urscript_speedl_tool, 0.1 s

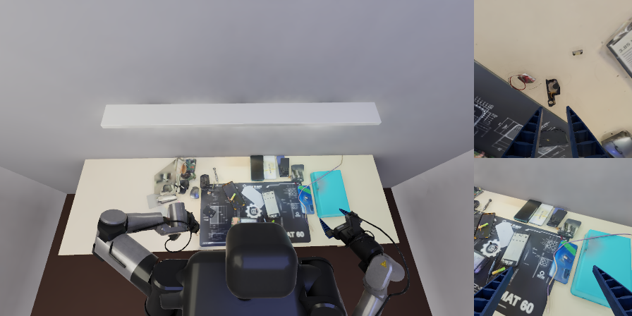R 434 1003 186, -33 58 75, 92 0 40, 101. L -210 1234 193, 6 100 7, -73 -1 68, 29. Camera 1272, 1 91 42, 100 -2 0

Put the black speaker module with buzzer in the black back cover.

speedl(in_tool([0.000, 0.000, 0.000, 0.00, 0.00, 0.00]), a=5) # right
rq_move(0) # right
speedl(in_tool([0.002, -0.002, -0.002, 0.00, 0.00, 0.00]), a=5) # left
rq_move(181) # left
